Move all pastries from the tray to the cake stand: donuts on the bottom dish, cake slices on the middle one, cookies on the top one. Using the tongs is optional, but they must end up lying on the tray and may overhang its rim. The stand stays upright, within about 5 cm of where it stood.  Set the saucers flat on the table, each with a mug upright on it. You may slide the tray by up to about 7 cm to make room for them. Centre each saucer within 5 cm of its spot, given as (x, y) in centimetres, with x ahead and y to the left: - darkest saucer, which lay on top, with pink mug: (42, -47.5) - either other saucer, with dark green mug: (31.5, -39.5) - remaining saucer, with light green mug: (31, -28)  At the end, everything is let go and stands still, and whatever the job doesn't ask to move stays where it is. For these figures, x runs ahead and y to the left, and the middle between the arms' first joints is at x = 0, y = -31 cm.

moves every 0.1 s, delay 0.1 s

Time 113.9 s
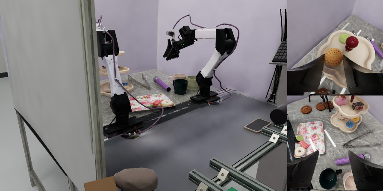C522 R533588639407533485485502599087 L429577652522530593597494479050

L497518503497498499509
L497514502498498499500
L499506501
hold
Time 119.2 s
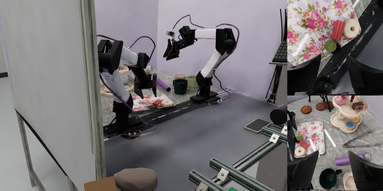C522 R533588639407533485485502599087 L507626565535579550593475475070

L499501501
L499500501
hold
L502509506502500499500
L505520512503500498500
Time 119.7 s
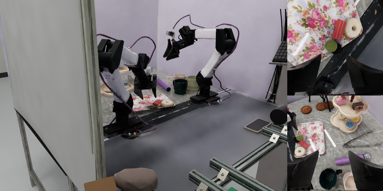C522 R533588639407533485485502599087 L506627565534580549594475475070

L505529512502500498500
L505531510
L505521510502500498500
L505513510503500498500
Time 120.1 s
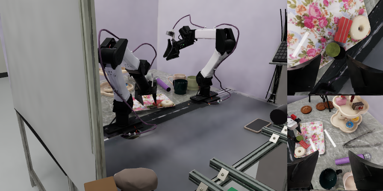C522 R533588639407533485485502599087 L507637566534581547594475476070

L505509511503500498500
L505509509503500498500
L504510507
L504509506
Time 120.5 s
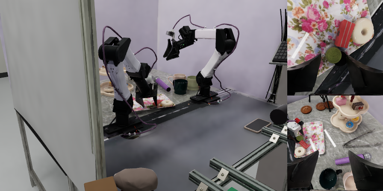C522 R533588639407533485485502599087 L508640568534581548594475475070

L503506504
L502504501
L501503498
L500502497
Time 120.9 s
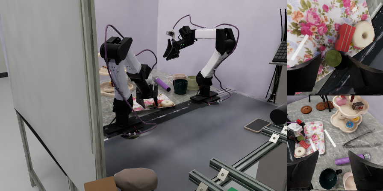C522 R533588639407533485485502599087 L509642570535579550593475475070

L500502497499501500494
L500502497499500500494
L500502497499501500488
L500502497499500500488
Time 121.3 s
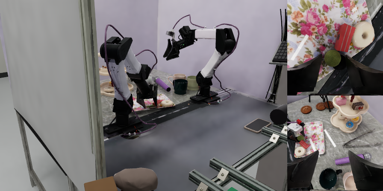C522 R533588639407533485485502599087 L509642570535579551593475475064

L499502498499500500488
L499501498499500500488
L499501499499500500488
L500500499499500500488
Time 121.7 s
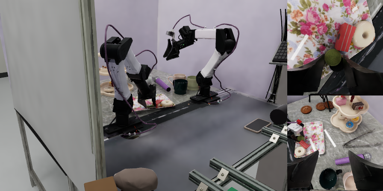C522 R533588639407533485485502599087 L509643570535579550593475475050

L500500499499500500488
L500500499499501500494
L500501499499500500494
L499492496498501501494
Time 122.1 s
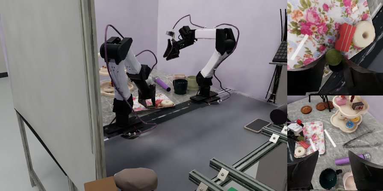C522 R533588639407533485485502599087 L509643570535579550593475475044

L498483493496501501504
L498471494497501501500
L500459499499500500500
L503458505503500499500
